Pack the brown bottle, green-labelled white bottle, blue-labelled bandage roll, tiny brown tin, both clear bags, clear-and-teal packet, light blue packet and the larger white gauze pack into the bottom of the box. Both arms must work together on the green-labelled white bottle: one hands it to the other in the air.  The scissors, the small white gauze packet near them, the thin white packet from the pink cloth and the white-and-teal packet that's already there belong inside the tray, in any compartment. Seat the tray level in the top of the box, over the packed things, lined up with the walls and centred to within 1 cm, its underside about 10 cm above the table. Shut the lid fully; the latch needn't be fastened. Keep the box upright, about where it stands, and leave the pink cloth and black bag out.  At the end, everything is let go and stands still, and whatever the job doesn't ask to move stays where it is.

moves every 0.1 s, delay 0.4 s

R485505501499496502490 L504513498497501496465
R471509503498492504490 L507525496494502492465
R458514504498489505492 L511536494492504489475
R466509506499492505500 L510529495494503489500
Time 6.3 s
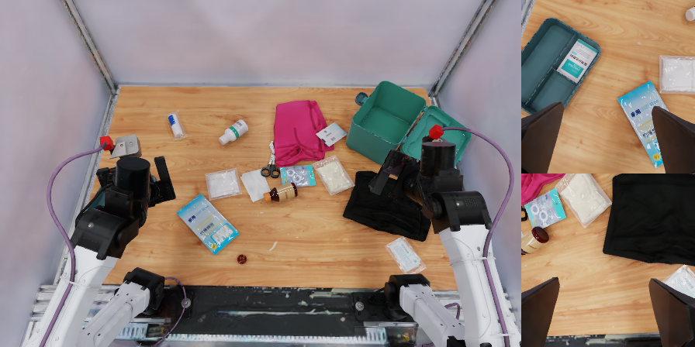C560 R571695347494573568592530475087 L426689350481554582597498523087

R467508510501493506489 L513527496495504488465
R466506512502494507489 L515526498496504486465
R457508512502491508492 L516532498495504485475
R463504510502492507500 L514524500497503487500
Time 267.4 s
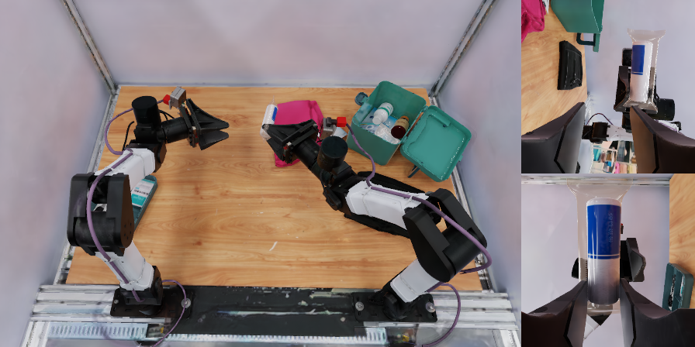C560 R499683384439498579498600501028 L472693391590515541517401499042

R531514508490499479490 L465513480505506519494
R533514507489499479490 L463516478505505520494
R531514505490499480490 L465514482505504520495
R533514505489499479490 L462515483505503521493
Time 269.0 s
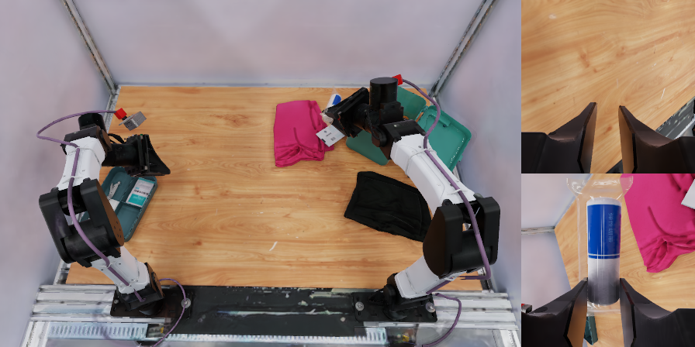C560 R542692402467554577554578468028 L428715374563567538576438481022

R542522502485503478490 L458519480502503521500
R540519502485503479490 L460518482502503520500
R542519502485503479490 L457517485503503522500
R543520500484504478490 L455517487504504523500
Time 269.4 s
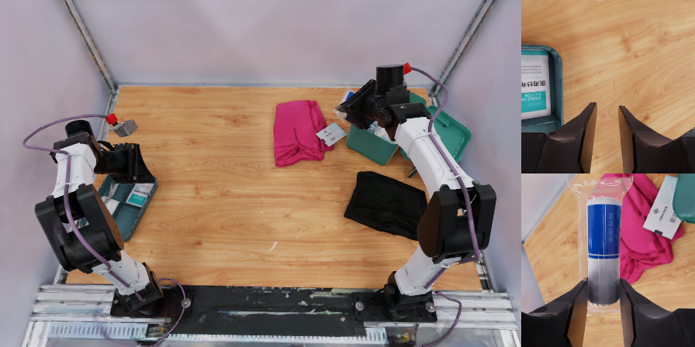C560 R553695407481566573566564459028 L416721369550577540587456477022

R540518499485503480490 L458516488504503522500
R542518499485504479490 L455516488504503522500
R544518499484504478490 L453516488505503523500
R541516498485504480490 L456514490504503522500
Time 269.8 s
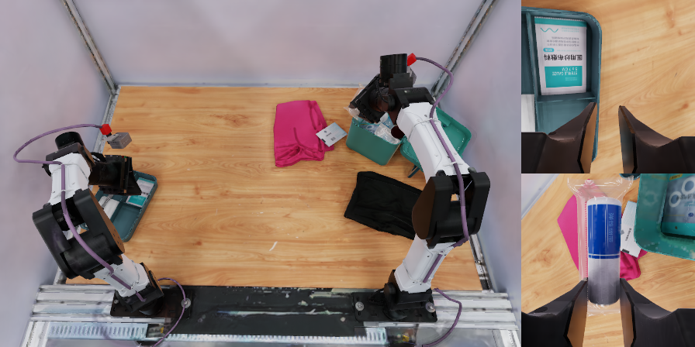C560 R563698412496574567573548452028 L406727364537584540592472474022

R543516499484504479490 L467508494503502517500
R546517497484504479490 L478501500503502512500
R547516498484504481490 L486497503502501507500
R546516496485504482490 L490497501501500505500
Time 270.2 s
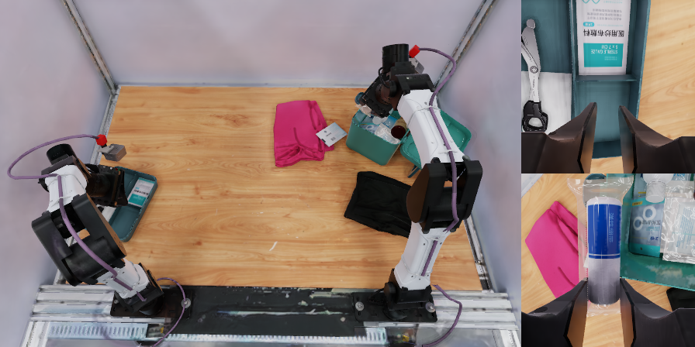C560 R572700416509578562577534447028 L396732360525587542595487471022

R539518493486503486490 L493497500501499503500
R532520491488502488490 L493497500500498503500
R521526489489500491490 L494497499500498502500
R514531489491500493490 L494498499
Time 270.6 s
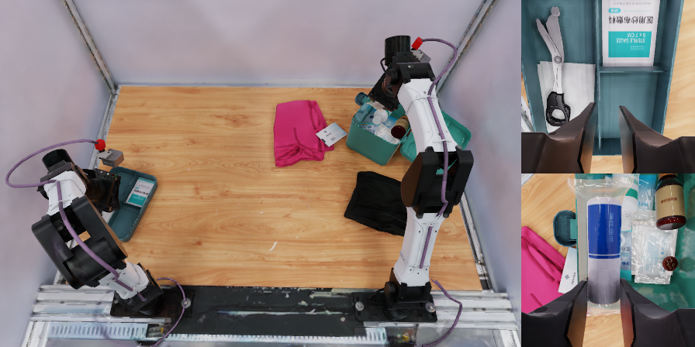C560 R583703421523579556579518442028 L391733359517588543595497468022

R509542490492500495490 L494498499
R507550490493500496490 L494498499
R506534492496500497490 L494498499
R506525496499500497490 L494497499
